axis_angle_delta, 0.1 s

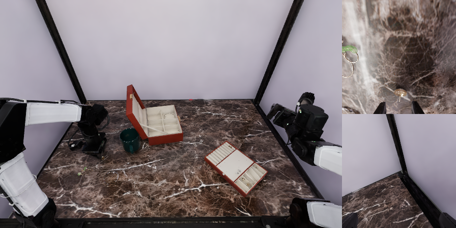R 354 -463 223, 93 -31 -18, -35 -90 -25, 96. L 285 321 37, -1 -1 -100, 100 0 -1, 30. Camera -166 5 652, 76 0 -65, -1 -100 0

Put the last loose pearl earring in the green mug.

right rotation: -0.64 -0.52 -0.57 0.1
left position: 0.0 0.0 -0.7; rotation: -0.87 -0.32 0.38 0.3; gripper: 3.1
